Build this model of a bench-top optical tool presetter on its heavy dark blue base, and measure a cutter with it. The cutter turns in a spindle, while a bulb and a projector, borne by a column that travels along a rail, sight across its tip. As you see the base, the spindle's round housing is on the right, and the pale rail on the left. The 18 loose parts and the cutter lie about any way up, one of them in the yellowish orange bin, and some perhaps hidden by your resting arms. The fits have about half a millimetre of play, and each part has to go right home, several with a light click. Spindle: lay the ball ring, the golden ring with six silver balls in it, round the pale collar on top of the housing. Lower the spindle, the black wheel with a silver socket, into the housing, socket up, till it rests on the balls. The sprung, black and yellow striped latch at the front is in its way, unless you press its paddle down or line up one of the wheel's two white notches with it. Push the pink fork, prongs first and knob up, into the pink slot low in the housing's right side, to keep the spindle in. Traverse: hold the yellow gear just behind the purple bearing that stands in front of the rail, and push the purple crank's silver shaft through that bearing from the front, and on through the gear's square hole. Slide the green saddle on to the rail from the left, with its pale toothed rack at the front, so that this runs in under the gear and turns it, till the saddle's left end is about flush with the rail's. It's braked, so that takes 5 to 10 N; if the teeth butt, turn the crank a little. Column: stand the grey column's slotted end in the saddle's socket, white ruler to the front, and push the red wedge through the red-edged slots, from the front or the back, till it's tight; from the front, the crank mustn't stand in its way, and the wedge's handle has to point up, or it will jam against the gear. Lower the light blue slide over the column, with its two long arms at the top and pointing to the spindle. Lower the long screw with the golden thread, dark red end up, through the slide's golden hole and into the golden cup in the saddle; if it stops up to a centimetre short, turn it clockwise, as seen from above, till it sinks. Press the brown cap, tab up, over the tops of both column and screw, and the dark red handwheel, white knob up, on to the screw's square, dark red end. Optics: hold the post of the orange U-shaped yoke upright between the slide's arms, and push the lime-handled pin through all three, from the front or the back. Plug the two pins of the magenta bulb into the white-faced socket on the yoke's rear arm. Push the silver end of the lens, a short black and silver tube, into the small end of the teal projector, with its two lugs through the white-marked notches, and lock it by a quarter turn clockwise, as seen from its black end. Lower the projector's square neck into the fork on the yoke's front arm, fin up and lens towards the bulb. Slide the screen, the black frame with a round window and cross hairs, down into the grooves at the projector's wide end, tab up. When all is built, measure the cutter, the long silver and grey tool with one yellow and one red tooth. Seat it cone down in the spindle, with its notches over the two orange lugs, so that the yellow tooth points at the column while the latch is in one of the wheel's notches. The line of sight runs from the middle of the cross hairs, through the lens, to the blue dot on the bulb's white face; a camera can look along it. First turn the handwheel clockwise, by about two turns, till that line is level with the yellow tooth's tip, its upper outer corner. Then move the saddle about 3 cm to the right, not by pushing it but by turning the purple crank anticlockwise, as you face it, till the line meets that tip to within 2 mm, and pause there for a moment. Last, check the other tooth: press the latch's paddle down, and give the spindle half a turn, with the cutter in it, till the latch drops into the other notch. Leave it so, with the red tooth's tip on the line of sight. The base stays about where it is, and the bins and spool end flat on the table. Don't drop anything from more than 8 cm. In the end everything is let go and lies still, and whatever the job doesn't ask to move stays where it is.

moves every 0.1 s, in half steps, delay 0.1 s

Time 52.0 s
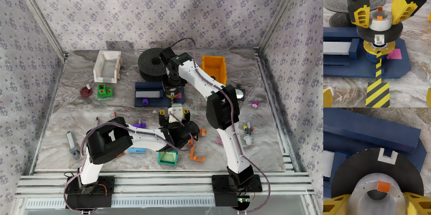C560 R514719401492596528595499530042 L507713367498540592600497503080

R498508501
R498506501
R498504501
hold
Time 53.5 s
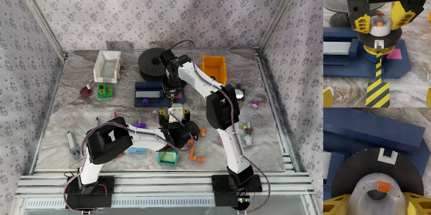C560 R513722401492596528595499531042 L507713367498540592600497503080

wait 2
R500508500500500500508
R500514500
R498518501
R499518503
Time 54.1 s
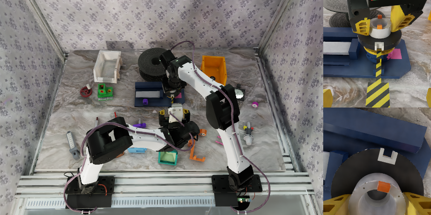C560 R513723401492596528595499531042 L507713367498540592600497503080

R499512503
R500514500
R500516500
R498518501
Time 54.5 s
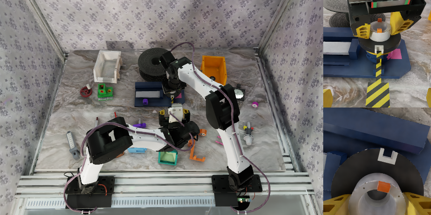C560 R513725401492596528595499531042 L507713367498540592600497503080

R499516503
R501512502
R500510500
R500508500
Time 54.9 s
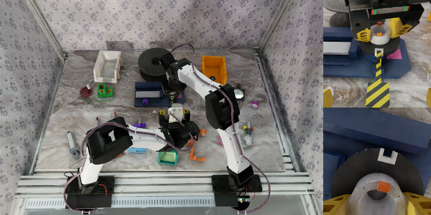C560 R513726401492596528595499531042 L507713367498540592600497503080

R500508500
R500508500
R500508500
R500508500
R500508500
R500508500
R500508500
R500508500
R500508500
R500508500
R500504500498500501490
R500500500
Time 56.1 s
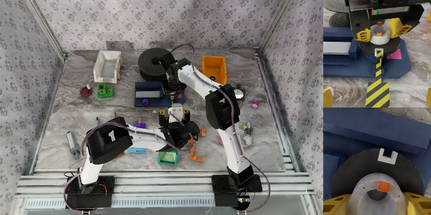C560 R513726401491595529595499531042 L507713367498540592600497503080

R500500500500500500526
R500500500500500500526
R501500497499500498517
R505502491
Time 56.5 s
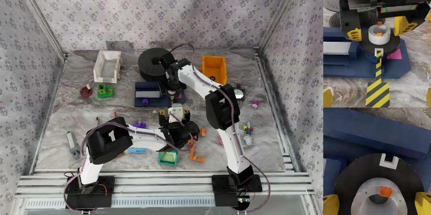C560 R513726402490595531595500531066 L507713367498540592600497503080

R507502490495500498500
R506502489495500498500
R506496489
R507490486
R508478483
R509466481
R508452479
R506436480
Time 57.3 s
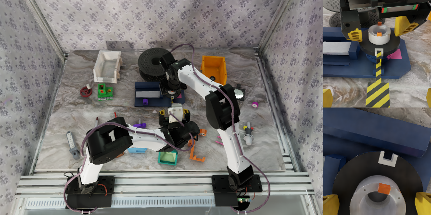C560 R514725401492595529595499531066 L507713367498540592600497503080

R520430486498498501495
R533432491497496499495
R562446492495490498491
R584460490492486497494
